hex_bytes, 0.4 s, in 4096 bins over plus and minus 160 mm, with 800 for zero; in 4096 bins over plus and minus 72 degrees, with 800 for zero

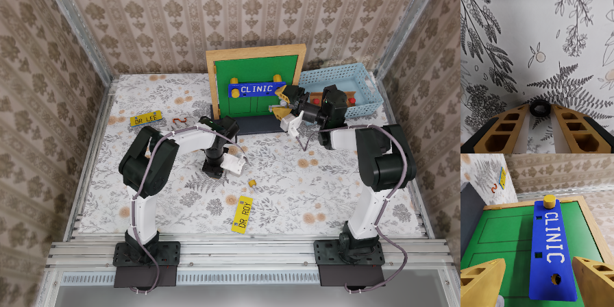R 130 751 617, -89 4 46, 0 -100 9, 73. L -75 938 464, 0 100 0, -26 0 -97, 23. Camera 950, -3 87 49, 100 3 0

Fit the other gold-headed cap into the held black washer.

84073B85B8C17299723727D98086EB80680A7F3FFF
